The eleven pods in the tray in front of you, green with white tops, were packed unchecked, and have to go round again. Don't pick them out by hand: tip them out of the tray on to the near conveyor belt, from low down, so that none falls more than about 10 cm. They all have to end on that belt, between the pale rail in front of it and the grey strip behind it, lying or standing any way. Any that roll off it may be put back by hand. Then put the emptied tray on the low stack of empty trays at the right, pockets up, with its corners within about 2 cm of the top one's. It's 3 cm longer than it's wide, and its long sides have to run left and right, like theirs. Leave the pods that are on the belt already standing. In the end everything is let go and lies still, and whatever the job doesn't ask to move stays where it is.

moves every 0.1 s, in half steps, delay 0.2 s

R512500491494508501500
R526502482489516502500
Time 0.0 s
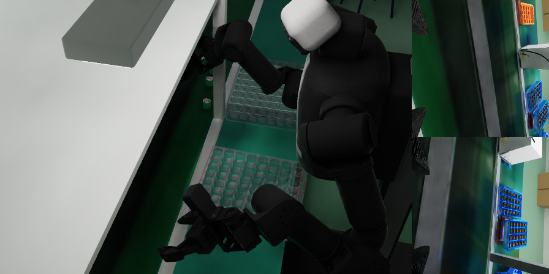C542 R447758596418556507508500600093e568750577 L470763446429559539548499588092e587751428

R548506464480524503500
R564506456473532502500
R575508451469534501500
R588508451464538501500e590520501
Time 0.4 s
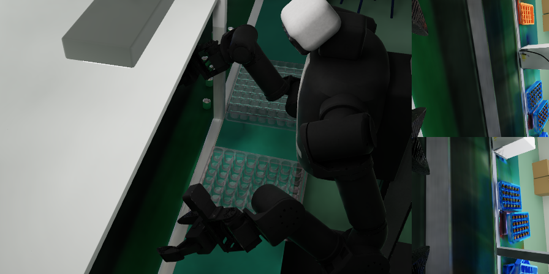C542 R454758589418556512522511597093e573753569 L470763446429559539548499588092e587751428

R610514435456538494500e602520488
R625522425450536490500e611516476
R629526417449526484500e605510474
R613526418459514481500
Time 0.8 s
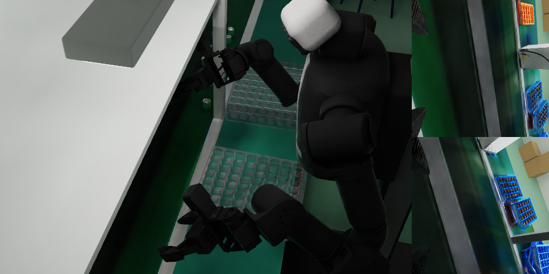C542 R466757581420558517540531586093e585755566 L470763446429559539548499588092e587751428

R600514428465508481500
R597510423464502478500e559494492
R595510429468496473500e566482605
R596510427472492471500
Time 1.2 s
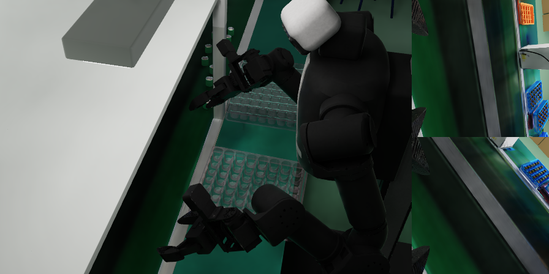C542 R492761563432573503556549566093e603754569 L470763446429559539548499588092e587751428

R596514430478484466500
R596514427481480463500e474396712
R584510443486480462500e439398660
R577506445488478463500
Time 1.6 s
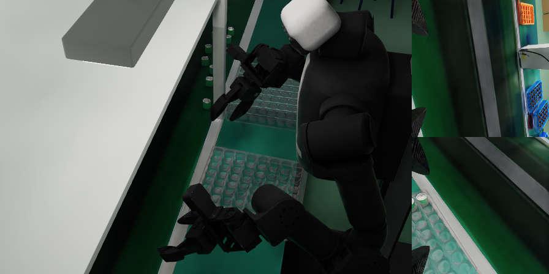C542 R508762550449584484563550559093e608745596 L470763446429559539548499588092e587751428

R566502452489480464500
R562502454491482463500e416438554
R544500468496486472500e425448539
R527500481500488480500
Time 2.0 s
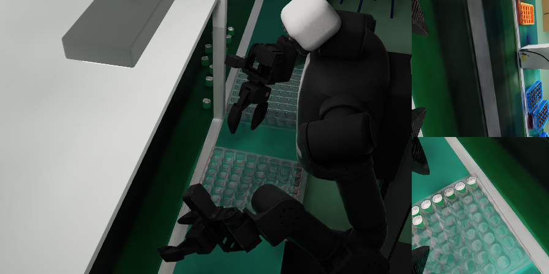C542 R527763537482593467568535564093e595729618 L470763446429559539548499588092e587751428

R513500490500494490500
hold
hold
hold
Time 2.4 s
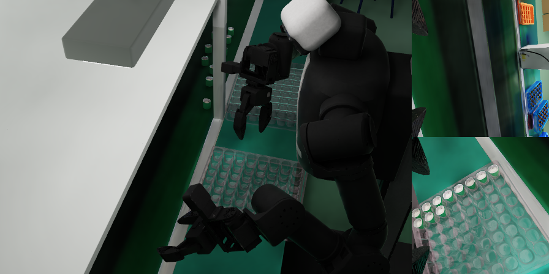C542 R530763535492594467567530568093e587724622 L470763446429559539548499588092e587751428

R502526501500504497460
R503550502500508497460
R511580508502532487460e520506497
R516598509504554478460e513524482
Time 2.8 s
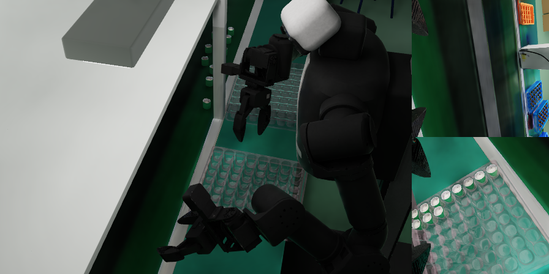C542 R530768535491594467569530566069e588726621 L470763446429559539548499588092e587751428

R522596504506558472467
R523584500509558472477
R518574499507560475490
R516568499504558478500
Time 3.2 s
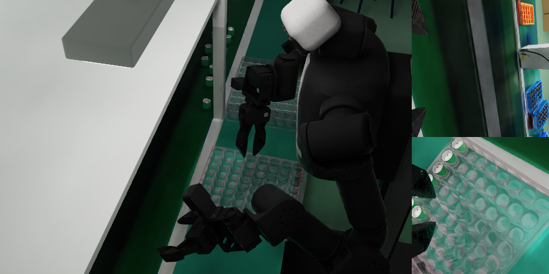C542 R531784538493596474593515534029e589731617 L470763446429559539548499588092e587751428

R512564501502560484500
R509560502500562490500e489534459
R511562498498540493500e516528469
R510560497498518496500
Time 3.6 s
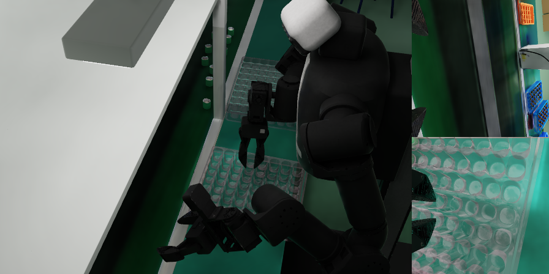C542 R532798539495598479599502488023e583738609 L470763446429559539548499588092e587751428

R504534501498510499500
R504512501
hold
hold
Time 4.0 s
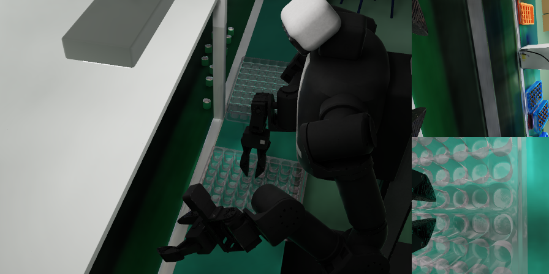C542 R534807539494597478597500474023e587742605 L470763446429559539548499588092e587751428

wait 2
R499502494506500499500
R501504488510500497500
R502506484510498497500
R500506490508498499500
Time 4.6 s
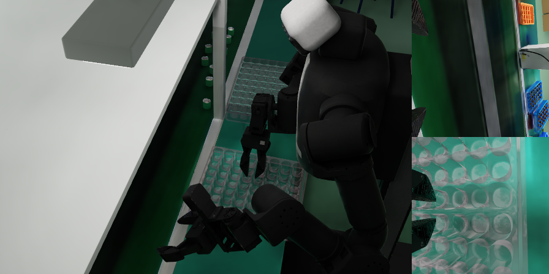C542 R534807538495598481596500473023e585742604 L470763446429559539548499588092e587751428

R501510496
R500514497
R500512497
R501512498
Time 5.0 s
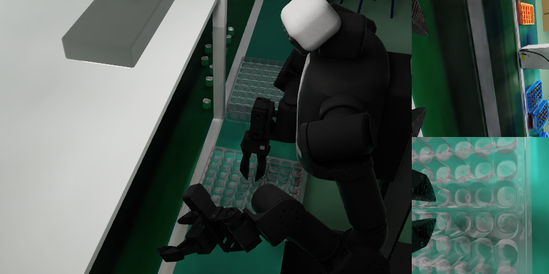C542 R534809536495599485597501474023e580744600 L470763446429559539548499588092e587751428

R500514497
R501514498
R501512498
R501514498e501500498
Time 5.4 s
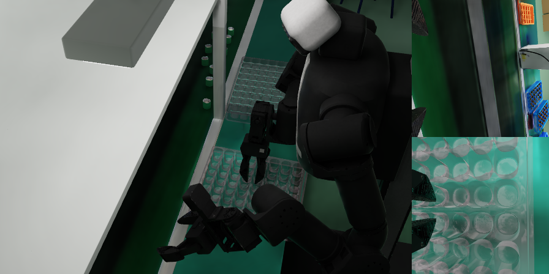C542 R534812536496599485597500474023e582745599 L470763446429559539548499588092e587751428

R500512497e498500499
R498512499
R498514499
R501512498
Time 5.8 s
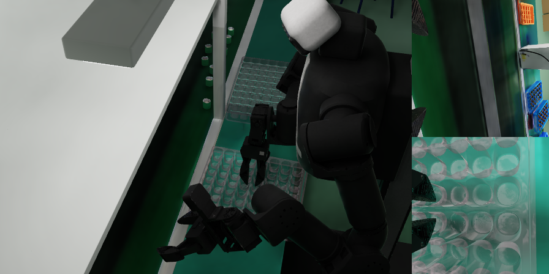C542 R534814535496599485597500474023e583745599 L470763446429559539548499588092e587751428

R501512498
R500512497
R501512498
R502514501
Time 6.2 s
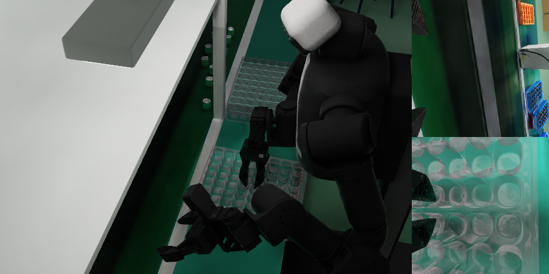C542 R533816535495599485597501474023e584746598 L470763446429559539548499588092e587751428

R500500500
R500500500
hold
hold
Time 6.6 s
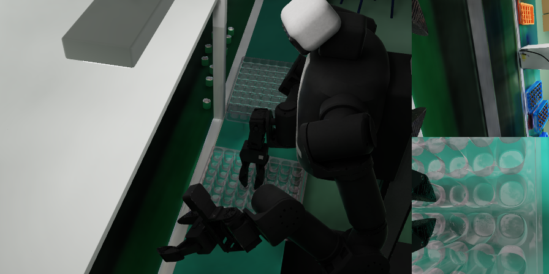C542 R533817534495599485597500474022e585746597 L470763446429559539548499588092e587751428

R500498500499498502477
R502494501499498502477
R502494504500500500486
R499498502
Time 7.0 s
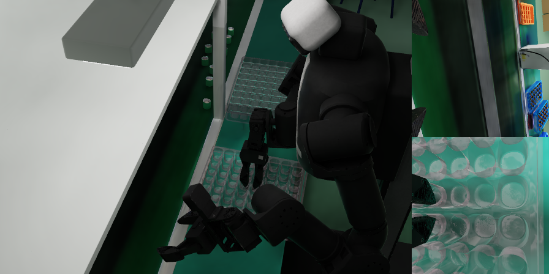C542 R533817534495599484597501475008e585746597 L470763446429559539548499588092e587751428

hold
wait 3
R497486500
R499472502
R494470498
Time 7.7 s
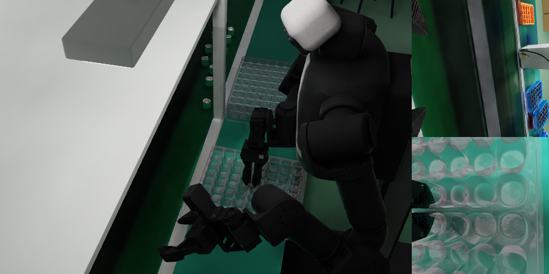C542 R534816535496599485597500474002e584746598 L470763446429559539548499588092e587751428

R491476498
R474482501500490500498
R459486504500482500498
R438490513500470500498
